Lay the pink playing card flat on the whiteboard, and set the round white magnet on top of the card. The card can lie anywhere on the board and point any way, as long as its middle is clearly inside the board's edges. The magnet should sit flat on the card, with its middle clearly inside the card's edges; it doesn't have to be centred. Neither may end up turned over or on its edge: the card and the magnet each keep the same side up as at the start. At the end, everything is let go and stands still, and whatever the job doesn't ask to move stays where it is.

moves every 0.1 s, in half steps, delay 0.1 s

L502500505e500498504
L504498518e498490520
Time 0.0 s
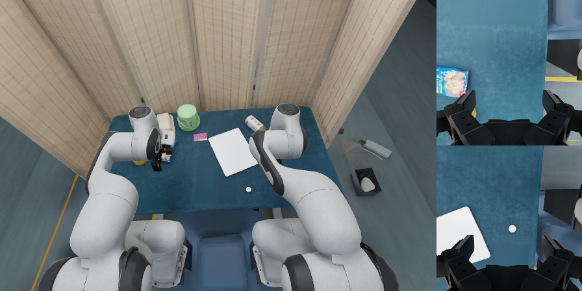C557 R555723370501600498505498400085e558637253 L431722371497600499500499400085e433637253

L509496542e497480544
L515498565e496470571
L518502583498496499500e495466593
L522508597e496468607
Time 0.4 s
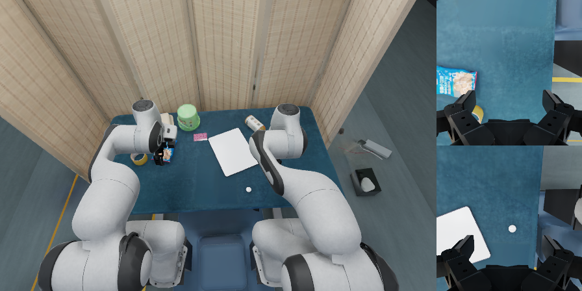C557 R555723370501600498505498400085e558637253 L433721380497600500500500400085e433634262

L529516609501496498500e497474622
L537528620e501482635
L542542628501496498500e504494646
L545558634e510508656
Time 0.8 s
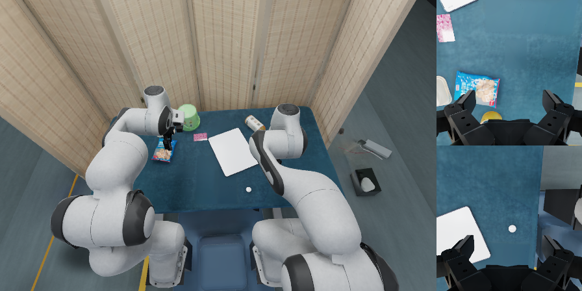C557 R555723370501600498505498400085e558637253 L439726402498600500503500400085e433630287

L550574634498496499500e515524659
L552588629498494499500e519540656
L556600622e523554649
L558610611501496498500e528566636
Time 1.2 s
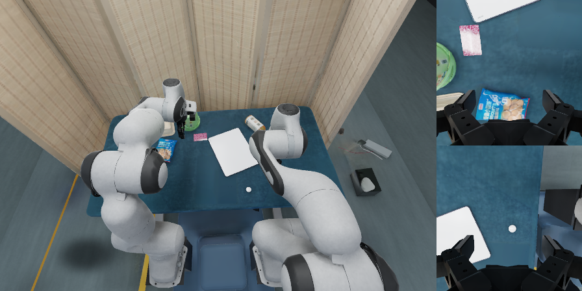C557 R555723370501600498505498400085e558637253 L450742429499600499505499400085e436635318

L555618599e530576624
L551620585500496500500e531582610
L547618572500494500500e529586596
L543610558e527582579
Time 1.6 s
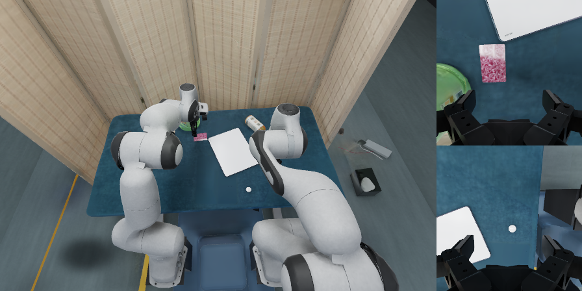C557 R555723370501600498505498400085e558637253 L462767447500600499508499400085e442650342

L535598544e524574561
L528580532500496500500e518562546
L520558522e515546531
L511534513e508528518
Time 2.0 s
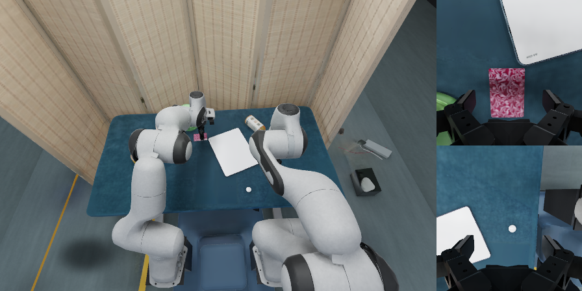C557 R555723370501600498505498400085e558637253 L469787455500600499510499401085e446664354

L503512506e503510506
hold
hold
hold
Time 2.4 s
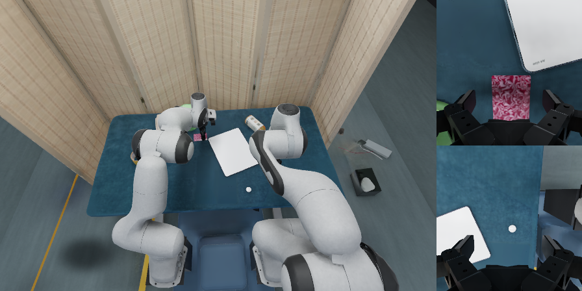C557 R555723370501600498505498400085e558637253 L470789456500600500511500401085e447667356

hold
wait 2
L496506498500500500479
L493510496500500500479
L491512495500500500482
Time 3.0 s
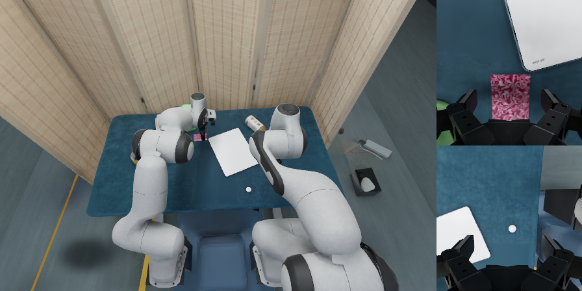C557 R555723370501600498505498400085e558637253 L469790456500600499511499401077e447667356

L496508500500500500492
L499510502
L501514503
L501514503
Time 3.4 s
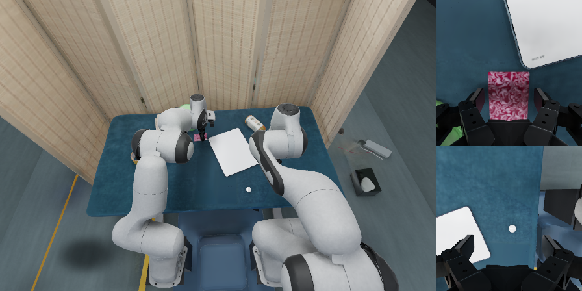C557 R555723370501600498505498400085e558637253 L468792455500600499511499401064e447667356

L501510503
L501506503
L501508503
L501510503
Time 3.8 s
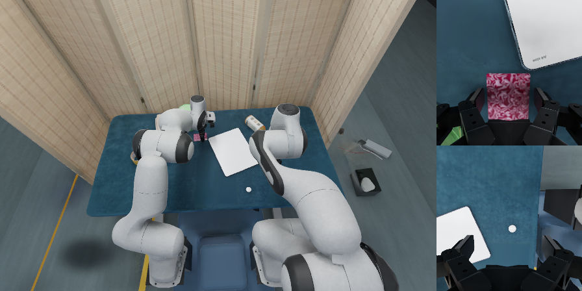C557 R555723370501600498505498400085e558637253 L468793455500600499511499401064e447668357

L500500500
hold
hold
hold
hold
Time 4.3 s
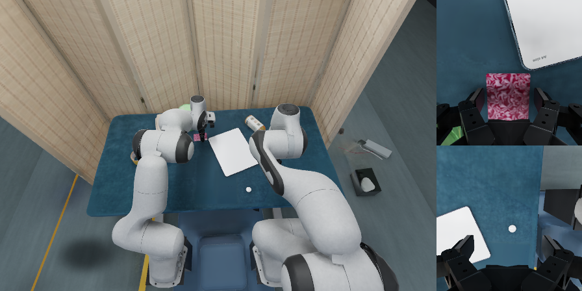C557 R555723370501600498505498400085e558637253 L468793455500600499511499401064e447668357

hold
L500498500
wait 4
L500498500
L500496500
L500498500500500500486
L500500500500498500486
L500500500500500500489
hold
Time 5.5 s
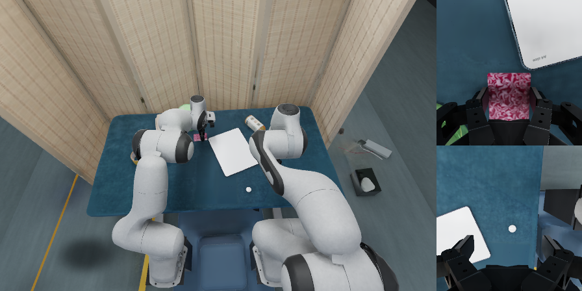C557 R555723370501600498505498400085e558637253 L468793455500600499511499401052e447668357

L500490500
L500478500
L513458489
L523446478
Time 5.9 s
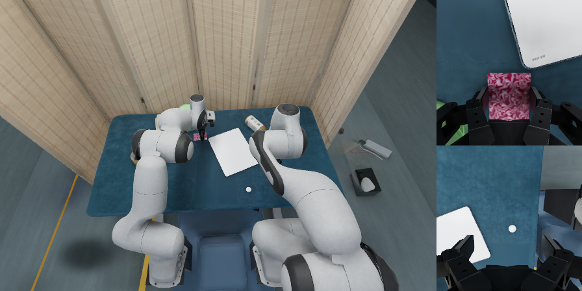C557 R555723370501600498505498400085e558637253 L469790455500600500511500401051e447666355

L532444470
L530446471
L513472484
L503492495
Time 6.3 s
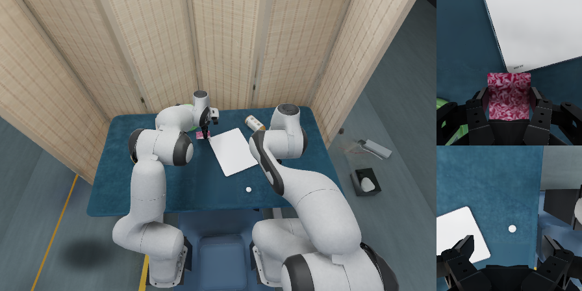C557 R555723370501600498505498400085e558637253 L474779450500600500511500401051e448659350

L496506503
L498502504
L500498504
hold
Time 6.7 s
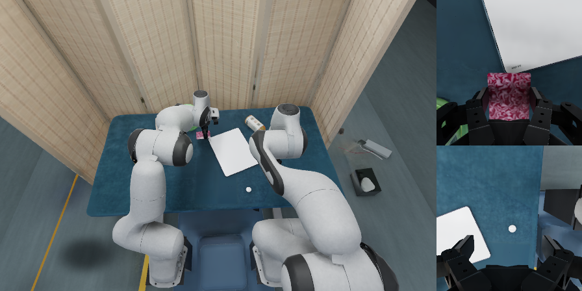C557 R555723370501600498505498400085e558637253 L474779450500600499511499401051e448658349

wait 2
L533506482e512498495
L610518433e542488477
L691532363e575476450
L718536314e589466430
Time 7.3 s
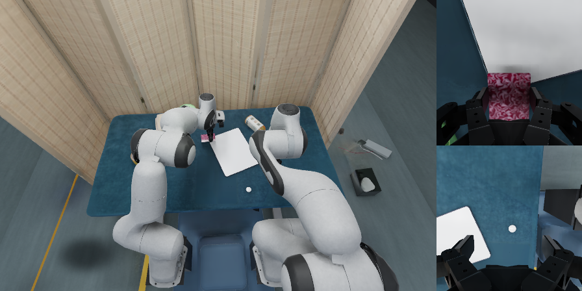C557 R555723370501600498505498400085e558637253 L488782441500600498511498401051e452657347

L670530319e571468429
L586518385e538480452
L521506461e510490482
L494498503
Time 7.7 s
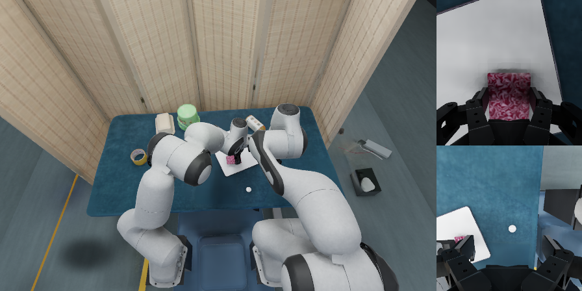C557 R555723370501600498505498400085e558637253 L520788410499600499510499401051e466653335

L491496509
hold
L502498496
hold
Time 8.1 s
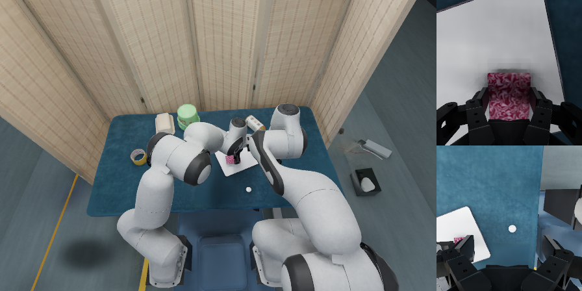C557 R555723370501600498505498400085e558637253 L519788410500600499511500401051e465652336

hold
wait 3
L500510500
L500518500
L502520501
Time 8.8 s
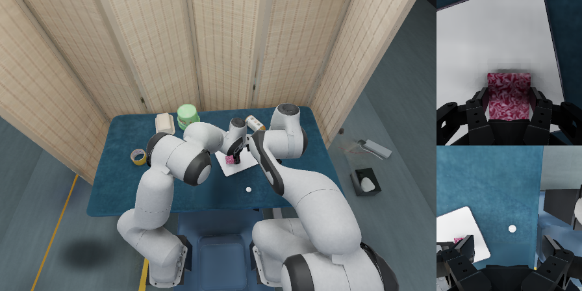C557 R555723370501600498505498400085e558637253 L518788410499600499511499401051e465652336

L503516504
L503508504
L503506504
L504506502501500498516
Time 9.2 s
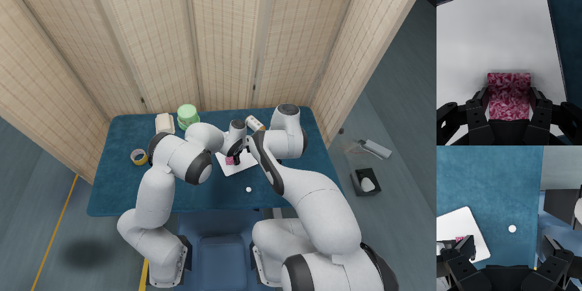C557 R555723370501600498505498400085e558637253 L518790410499600499511499401052e466654336

L503504504501500498516
L502494501501500498514
L502486501501500498505
L508464486
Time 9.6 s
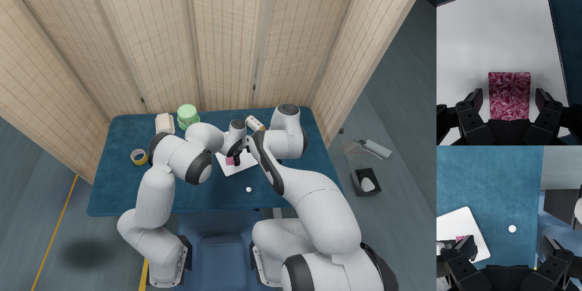C557 R555723370501600498505498400085e558637253 L519790410500600500511500401068e466653336

L510448469
L513440459
L512442461
L507472479
